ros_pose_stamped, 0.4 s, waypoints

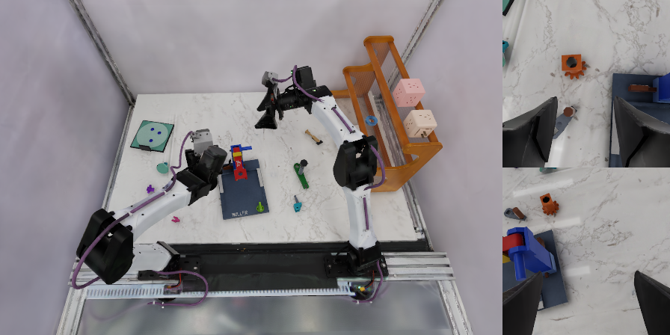R 479 2 197, 5 94 -34, 99 -10 -13, 85. L 323 194 138, 83 22 -51, 22 -97 -7, 53. Camera -167 28 953, 50 0 -87, -1 -100 -1
right_pose: {position: {x: 0.4794, y: 0.0017, z: 0.1970}, orientation: {x: -0.632, y: -0.518, z: -0.390, w: 0.424}}
right_gripper: {position: 0.0853}
left_pose: {position: {x: 0.3234, y: 0.1943, z: 0.1383}, orientation: {x: -0.865, y: -0.080, z: -0.488, w: 0.083}}
left_gripper: {position: 0.0531}

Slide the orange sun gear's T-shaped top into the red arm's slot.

right_pose: {position: {x: 0.4796, y: 0.0018, z: 0.1968}, orientation: {x: -0.632, y: -0.518, z: -0.390, w: 0.424}}
right_gripper: {position: 0.0861}
left_pose: {position: {x: 0.3484, y: 0.2231, z: 0.0896}, orientation: {x: -0.854, y: -0.086, z: -0.509, w: 0.064}}
left_gripper: {position: 0.0537}
